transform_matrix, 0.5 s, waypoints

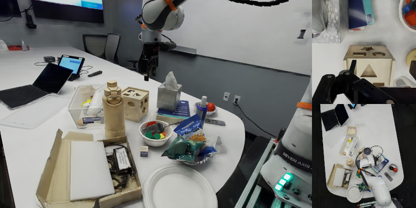R 609 55 242, 0 -2 -100, -42 91 -1, 86. Camera 61 568 471, 62 -65 -44, -70 -72 6
matrix: -0.910 -0.415 -0.003 0.609 -0.415 0.910 -0.017 0.055 0.010 -0.014 -1.000 0.242; gripper: 0.086

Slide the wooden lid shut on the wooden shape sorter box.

matrix: -0.903 -0.430 -0.005 0.601 -0.430 0.903 0.002 0.055 0.004 0.004 -1.000 0.240; gripper: 0.087
